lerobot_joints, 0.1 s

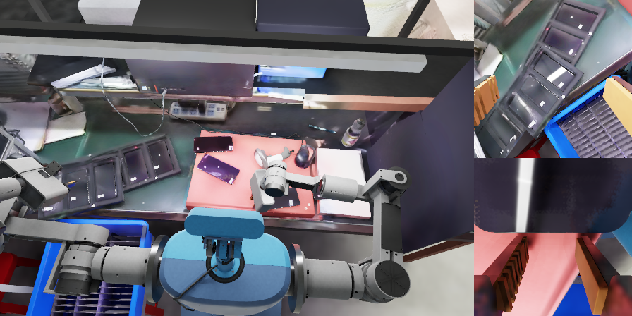R joints 5 80 -92 -86 -79 -22, 300 -75 69, -5 21 -98, -97 -24 0, 31. L joints -92 10 -112 -125 131 -7, 218 485 418, 57 -3 -82, -52 -78 -34, 68. Camera -95 -32 1151, 48 3 -88, 6 -100 0
{"right_j1.pos": 5.4, "right_j2.pos": 80.0, "right_j3.pos": -92.2, "right_j4.pos": -85.7, "right_j5.pos": -78.7, "right_j6.pos": -21.9, "right_grip.pos": 45, "left_j1.pos": -92.4, "left_j2.pos": 9.7, "left_j3.pos": -112.3, "left_j4.pos": -125.1, "left_j5.pos": 130.9, "left_j6.pos": -7.5, "left_grip.pos": 100}

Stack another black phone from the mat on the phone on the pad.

{"right_j1.pos": 5.5, "right_j2.pos": 78.7, "right_j3.pos": -93.2, "right_j4.pos": -86.0, "right_j5.pos": -80.3, "right_j6.pos": -23.6, "right_grip.pos": 46, "left_j1.pos": -92.4, "left_j2.pos": 9.7, "left_j3.pos": -112.3, "left_j4.pos": -125.1, "left_j5.pos": 130.9, "left_j6.pos": -7.5, "left_grip.pos": 100}
